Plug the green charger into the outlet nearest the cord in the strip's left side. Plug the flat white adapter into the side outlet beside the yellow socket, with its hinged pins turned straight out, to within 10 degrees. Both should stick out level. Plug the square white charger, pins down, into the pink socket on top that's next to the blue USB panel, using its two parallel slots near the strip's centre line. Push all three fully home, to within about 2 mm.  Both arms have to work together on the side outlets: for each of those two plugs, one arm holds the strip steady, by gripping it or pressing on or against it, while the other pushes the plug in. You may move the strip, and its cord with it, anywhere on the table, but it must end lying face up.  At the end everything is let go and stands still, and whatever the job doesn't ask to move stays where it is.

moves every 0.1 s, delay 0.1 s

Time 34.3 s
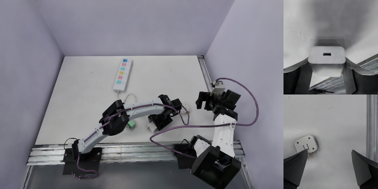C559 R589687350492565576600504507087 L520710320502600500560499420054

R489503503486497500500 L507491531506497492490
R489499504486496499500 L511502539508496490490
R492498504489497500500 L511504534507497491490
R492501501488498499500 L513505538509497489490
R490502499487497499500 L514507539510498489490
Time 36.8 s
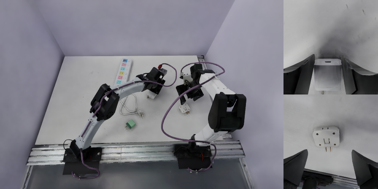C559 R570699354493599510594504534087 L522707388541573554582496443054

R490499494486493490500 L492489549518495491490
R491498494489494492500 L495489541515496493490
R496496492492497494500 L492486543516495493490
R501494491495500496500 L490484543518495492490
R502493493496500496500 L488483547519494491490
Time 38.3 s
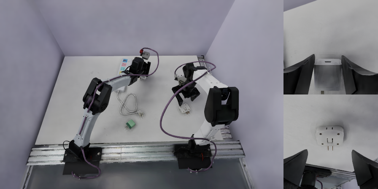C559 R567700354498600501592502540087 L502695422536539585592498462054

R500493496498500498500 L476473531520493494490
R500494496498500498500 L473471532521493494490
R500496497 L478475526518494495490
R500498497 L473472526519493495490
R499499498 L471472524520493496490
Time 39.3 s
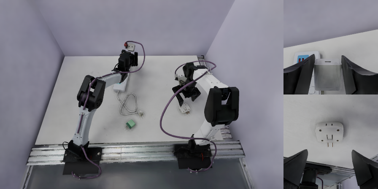C559 R568699353500600499592501540087 L480682438523510597597497478054

L470476514518493497490
L476486512515494498490
L483498509512496499490
L489509506509497500490
L494514504506498501490
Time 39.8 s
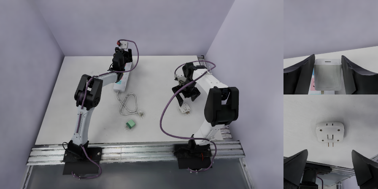C559 R568699353500600499592501540087 L472677442517499599599497483054

L496521503504498502490
L497524502503498502490
L498524502503499502490
L498524502
L498523502502499502490
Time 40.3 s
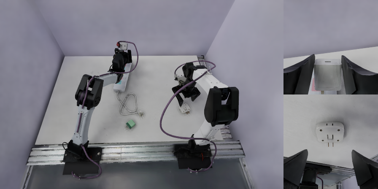C559 R568699353500600499592501540087 L472680442516500599599497484054

L498522502
L498522502
L498520501
L498517501503499501490
L498514501503499501490
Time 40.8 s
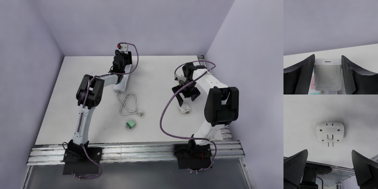C559 R568699353500600499592501540087 L472684442516502599599498484054

L498511502504499501490
L498511502504499501490
L498511502503499501490
L498511502503499501490
L498511502503499501490
L498511502504499501490
L498511502503499501490
L498510501503499501490
L498507501504499501490
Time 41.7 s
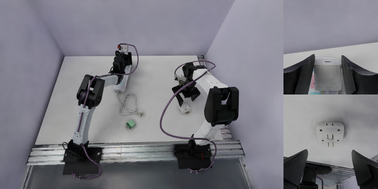C559 R568699353500600499592501540087 L472686442516502599599498484054

L498504501504499501490
L499504501504499500490
L499505501504499500490
L499505501504500500490
L499505501504500500490
L499505501504500500490
L499506501503500500490
L499506501503500500490
L499506501503500500490
L499506501503500500490
L499506501503500500490
L500506500
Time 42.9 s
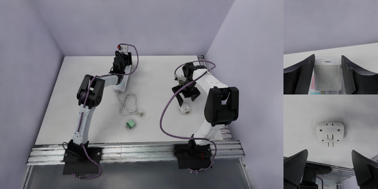C559 R568699353500600499592501540087 L471686443515501599599498485054

L500504500
hold
L500497500
L501497500
L501498500
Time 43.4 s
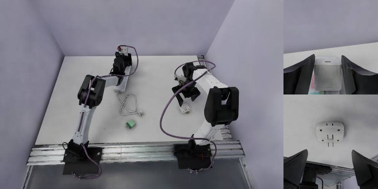C559 R568699353500600499592501540087 L471687443515500599599499485054

hold
R502512497 L501486501
R503524493 L501473501
R504534489500499500500 L501461501
R505538488 L501449501
R504532495 L501436501
R503527502503498500500 L500424499503500500490
R502526504503498500500 L500425499506500499490
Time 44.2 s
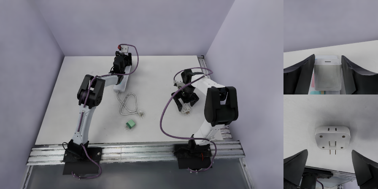C559 R568709349500600498592501540087 L471684443515505599599500485054

R502527502 L500432499507500498490
R502523499 L500445499506500498490
R503518497 L500458499504500499490
R503512498 L500462498504500499490
R503511497 L500459499505500498490
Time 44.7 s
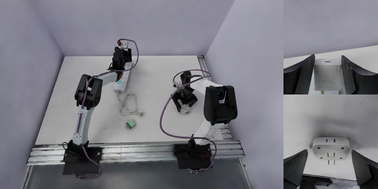C559 R568713350500600500592500540087 L471679443515504599599500485054

R503510495 L501457499506500498490
R503510495 L501457499506500498490
R503510494497499500500 L500457499506500498490
R503510494497499500500 L501457499506500498490
R503510494497499500500 L501457499506500498490
R503510494497498500500 L501457499506500498490
R502510494497498500500 L501457499506500498490
R502509494 L501457499506500498490
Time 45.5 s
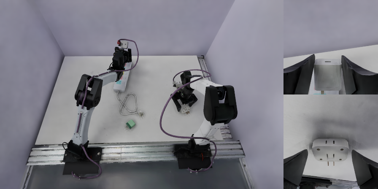C559 R568714350500600500591500541087 L471679443515505599599500485054

R502507495 L500458499506500498490
R502507496 L500463499506500498490
R502507495 L500475499504500498490
R502507495 L501492500
R502507495 L501503500
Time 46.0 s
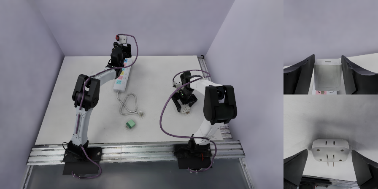C559 R568714350500600500591500541087 L471667443515498599599499485054

R502507496 L501505500
R502506496 L501505500
R502506496 L501505500
R501505497 L501505500
R501504497 L501505500
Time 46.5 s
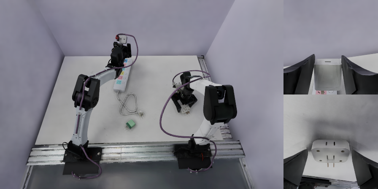C559 R568715350500600499591501542087 L471667443515499599599499485054

R501504497 L501505500
R502504497 L501505500
R501504497 L501504500
R501504497499500500460 L487511490491500502490
R501504497499500500460 L474518480483501505490
R501504497499500500460 L462525467476501506490
R501505497499500500460 L454525459474501506490
R501505497499500500460 L455528454473501505490
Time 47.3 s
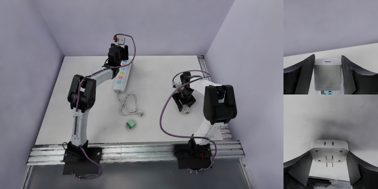C559 R568714350500600499591500542065 L461671437513515598599502486054

R501505497499500500460 L461537451472502504490
R501504497 L466548450470503504490
R501504497 L468556448469504503490
R498486496 L467559448469503503490
R494467496 L466559446469503503490
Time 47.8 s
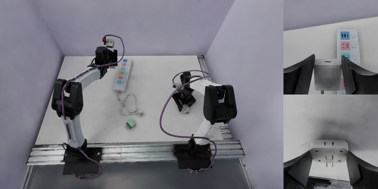C559 R568714350500600499591500542065 L446679421512543590599502486054

R474462493499498500490 L467555446470503503490
R456458493 L468553445471504504490
R437468488502497500490 L469551444472504503490
R431479481500498500490 L471550442472504502490
R432486474500500500490 L478547449475504501490
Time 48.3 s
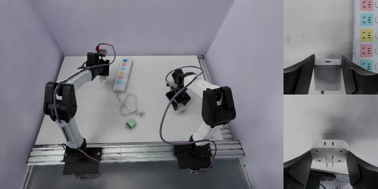C559 R552707347501600499587500550065 L432693405509567573599502486054

R433488473501502501490 L485543456479504500490
R435489469501503501490 L494539467485504500490
R437489466501503501490 L499537474489504499490
R441492465501503502490 L501535480491503499490
R445497464501504501490 L502533485493503499490
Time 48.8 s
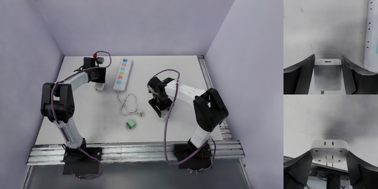C559 R527705334501600500583499556065 L428703396510577563599500484054

R455506472500504501490 L501528490495502499490
R461514481500505501490 L501525491495502499490
R473516493501505502490 L501525491495502499490
R480515500502505503490 L501524490494502499490
R486513503502505503490 L501525490494502499490
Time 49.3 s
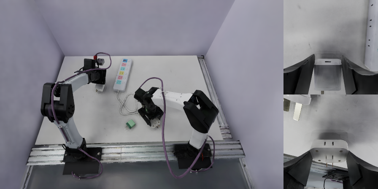C559 R516711325503600498583499556065 L428703397510576564599500484054

R491514502501504502490 L501525489494502499490
R496511500 L501525489494502499490
R497507499 L501525489494502499490
R497501499 L501525489493502499490
R496500499 L500525489493502499490
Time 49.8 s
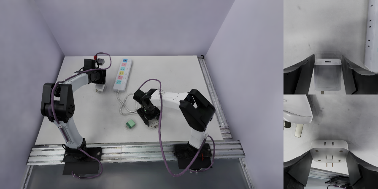C559 R515714325502600499584499555065 L428703397510576564599500484054

R496500499 L500525489493502499490
R496500499 L500525489493502499490
R496500499 L500524489493501499490
R496500499 L501525489493501499490
R497500499 L501524489493501500490
R497500499 L501524489493501500490
R497500500 L501524489494501500490
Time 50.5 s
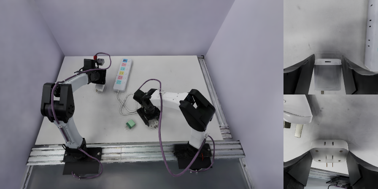C559 R515714325502600499585499553065 L428703397511576564599500483054

R497500500 L501524489494501500490
R497500500 L501523489494501500490
R497500500 L501521491494501500490
R497500500 L501520492495501500490
R497500500 L501520492495501500490
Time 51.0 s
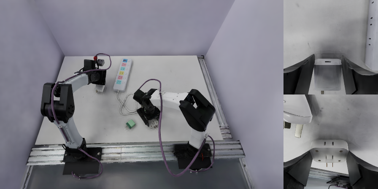C559 R514714325502600499585499553065 L428705396511577563599500483054

R498500500 L501520492495501500490
R498500500 L501520492495501500490
R498500500 L501520492495501500490
R498500501 L501519493495501500490
R498500500 L501514494496501499490
R498500500 L501507497
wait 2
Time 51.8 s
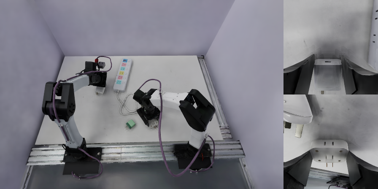C559 R514714325502600499585499553065 L428709394511579560598499483054

hold
hold
R498500501501499501523 L499500499499500500528
R498500501501499501523 L499500499499500500528
R498500500501499501522 L499500500499500500527
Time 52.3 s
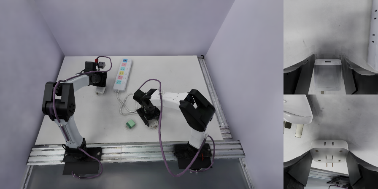C559 R513714326501600500585499553084 L429709394512579560598499482078

hold
R504499499
R505499499
R505499498
R505499498
R505499498
R505499498
R505499498
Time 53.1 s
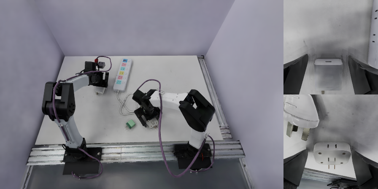C559 R513715326500600501584500554087 L428709394512579560598499482081

R505498498
R505498499
R504486499 L500503497492500502500
R504473499 L499505495484500503500
R508460502501501501500 L498505491478500505500
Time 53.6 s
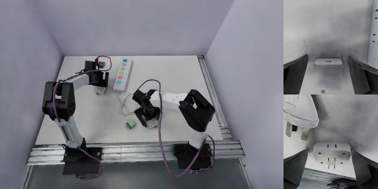C559 R513714325501600500584499554087 L428709395512582556598498482081

R510448507503501504500 L498507482473499506500
R520449516507502512500 L497509470469500507500
R529455524508503518500 L496509464467500508500
R538465529511503521500 L496511463467500508500
R540474527513501522500 L496513462467500508500
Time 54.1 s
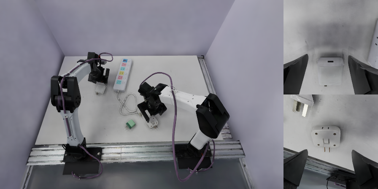C559 R520699331487599508587507548087 L427709395508594532599498484081

R534477526517498521500 L498513464470500507500
R529477527520497521500 L499512465473501506500
R528476527524496519500 L500508467478501506500
R529477527526496518500 L500504471481501505500
R529477524528495515500 L501501477487501505500
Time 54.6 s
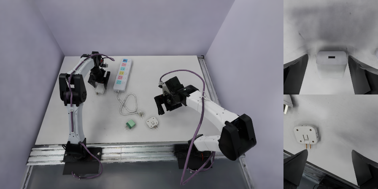C559 R535693338467590529587518546087 L426713388503600506599498484081

R529477524530495512500 L501500482491501504500
R527478521531495509500 L501500485493501503500
R526478520531495506500 L502500487495501503500
R522480517529495503500 L502500489495500503500
R518481516526495501500 L502500491496500503500
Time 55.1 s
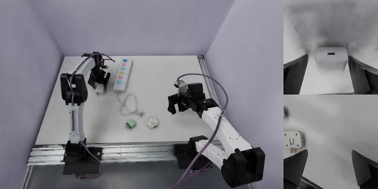C559 R548689343459573555586513549087 L426713387503600502599498484081

R514483514523496500500 L502500491496500503500
R513484513520496499500 L502501491497501502500
R509486511515497499500 L502501491496501502500
R504488509511496499500 L502501491496501502500
R501490508508496499500 L502501491497500502500
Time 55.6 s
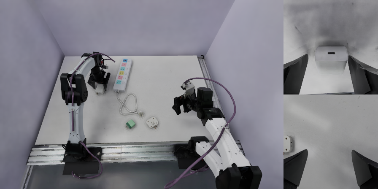C559 R552686345458562566586504552087 L426713386502600502599498484081

R500493506506497500500 L502501492497501502500
R501493506506498500500 L502501492497501502500
R501494506505498500500 L502501491497500502500
R502493506505499500500 L502501492497500502500
R502493506505499500500 L502501492497501502500
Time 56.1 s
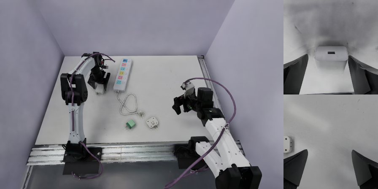C559 R552686345457562566585503553087 L426713386502600502599498484081

R502493506505499500500 L502501491497501502500
R502493506505499500500 L502501492497500502500
R502493505505499500500 L502501492497500503500
R502493505505499500500 L502501491496501503500
R502493505505499500500 L502501492497501502500
R502493505505499500500 L502501492497501502500
R502493505505499500500 L502501492497500502500
R502494505505499500500 L503501492497500502500
R500496504503499499500 L503501492497501502500
R500498502 L502501492497501502500
L502501492497501502500
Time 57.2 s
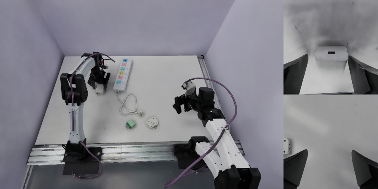C559 R553684346457559568585501553087 L426713386502600502599498484081

L503501492497500502500
L502501492497500502500
L502501492497501502500
L502501492497501502500
L502501492497500502500
L502501492497500502500
L503503490497501502500
L504504488497502502500
L504504488497502502500
L504503488496501502500
L504500492498501502500
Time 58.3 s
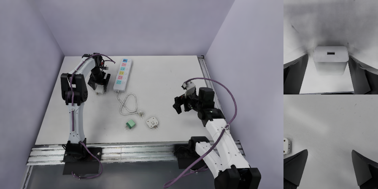C559 R553684346457559568585501553087 L426714385502600499599498484081

L503498493499501502500
L503499493498501502500
L503499493498501502500
L503498493498501502500
L503498493498501502500
L503498493498501502500
L503498493498501502500
L503499493498501502500
L503499494
L502499495
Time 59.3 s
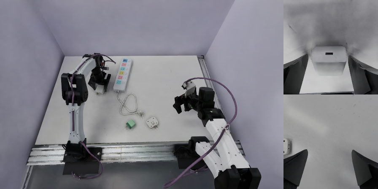C559 R553684347457559569585500553087 L427714385502600500598498483081

L500499495
L499499495
L499499495
L499499495
L500499495
L500498496
